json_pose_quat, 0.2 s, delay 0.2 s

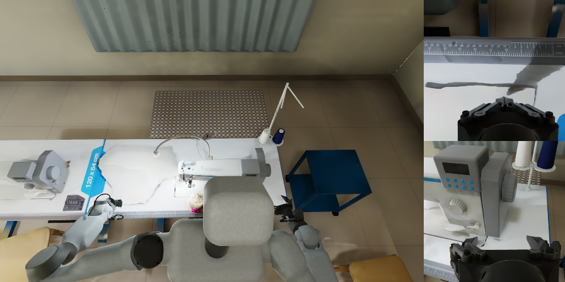R 286 -334 177, 76 21 -62, 26 -96 -1, 89. L 336 540 23, 45 2 -89, -3 100 0, 2. Camera -116 31 1414, 53 -3 -85, -2 -100 2
{"right": {"position": [0.286, -0.334, 0.177], "rotation": [0.062, -0.892, -0.118, -0.432], "gripper": 0.089}, "left": {"position": [0.336, 0.540, 0.023], "rotation": [0.230, -0.013, 0.973, 0.005], "gripper": 0.002}}

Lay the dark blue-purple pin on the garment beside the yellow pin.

{"left": {"position": [0.336, 0.538, 0.031], "rotation": [0.227, -0.034, 0.973, -0.007], "gripper": 0.015}}
